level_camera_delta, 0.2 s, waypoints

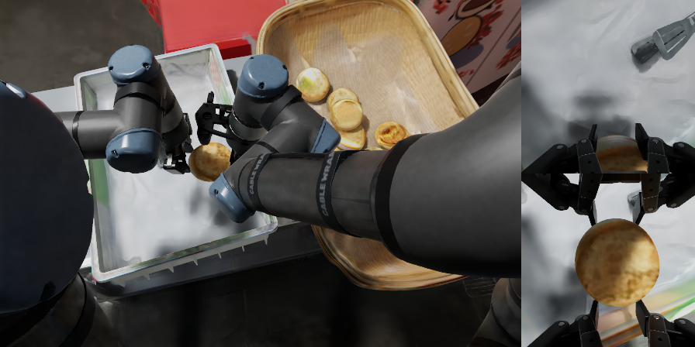R -65 744 403, -22 98 3, 9 -1 100, 48. L -176 743 412, 9 100 0, 9 -1 100, 49. Camera 894, -1 89 45, 100 1 0

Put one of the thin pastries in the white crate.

R493510497500500500501 L495511496500500500499
